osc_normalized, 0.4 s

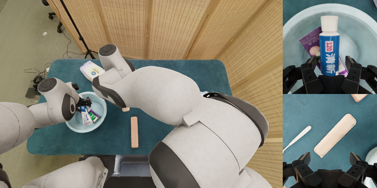R 480 123 142, 0 0 -100, -83 55 0, 85. L 345 342 97, 0 0 -100, 45 -89 0, 61. Camera 152 -23 857, 37 2 -93, 6 -100 0

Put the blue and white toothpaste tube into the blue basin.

[0.000, 0.000, 0.000, 0.000, 0.000, 0.000, -1.00, 0.001, -0.001, 0.385, -0.003, 0.001, -0.013, -1.00]
